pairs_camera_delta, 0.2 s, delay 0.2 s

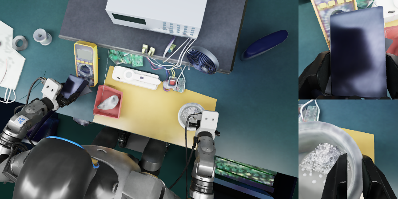R 199 57 765, 15 -62 77, 99 12 -10, 13. L -294 -40 789, 49 -50 71, 81 55 -17, 55. Camera 876, -9 -9 -99

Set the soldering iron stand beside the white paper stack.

R: position x=-29 y=-8 z=+8 rotation rx=-0.9 ry=-0.6 rz=-7.2 grip=-13 | L: position x=-63 y=-20 z=+10 rotation rx=-0.1 ry=-3.3 rz=-10.7 grip=-41
